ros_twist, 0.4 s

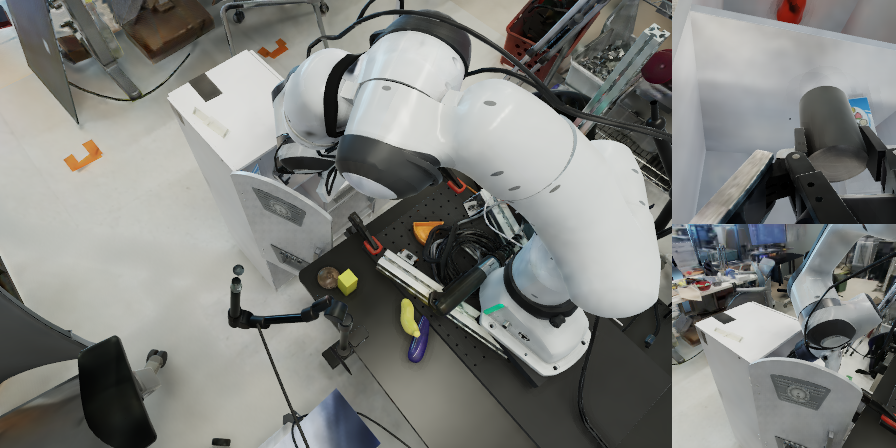R 601 184 324, 57 23 -79, -37 93 0, 43. Camera -15 457 1281, 37 -27 -89, -58 -82 0

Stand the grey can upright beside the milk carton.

twist: {linear: {x: 0.024, y: -0.002, z: -0.025}, angular: {x: 0.02, y: -0.02, z: -0.15}}
gripper: {position: 0.003}
